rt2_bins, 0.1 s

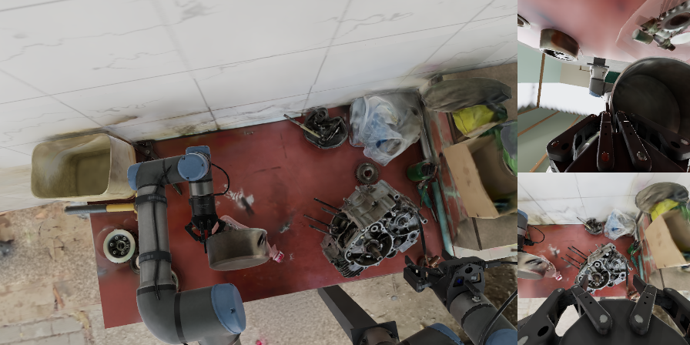R 372 -364 419, 47 1 -88, -1 -100 -1, 88. L 458 199 165, -98 9 -16, -6 -98 -19, 8. Camera 564 18 1343, 9 -2 -100, -18 -98 0

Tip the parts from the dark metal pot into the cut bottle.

0 128 128 128 128 128 128 0 129 128 129 127 132 128 255
